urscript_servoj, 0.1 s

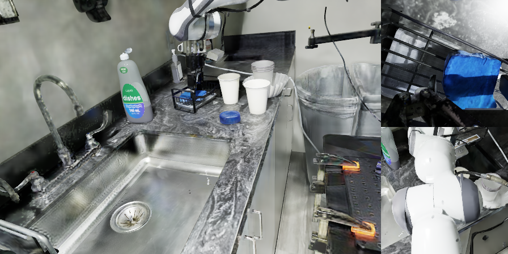R joints -24 55 -12 -66 20 118 -48, 665 -370 46, 6 13 -99, -10 99 13, 81. Camera 265 538 428, 39 -79 -47, -92 -37 -15
servoj([-0.4200, 0.9607, -0.2069, -1.1466, 0.3485, 2.0632, -0.8296])
rq_move(19)

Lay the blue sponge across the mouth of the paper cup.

servoj([-0.4188, 0.9578, -0.2063, -1.1509, 0.3479, 2.0615, -0.8280])
rq_move(31)
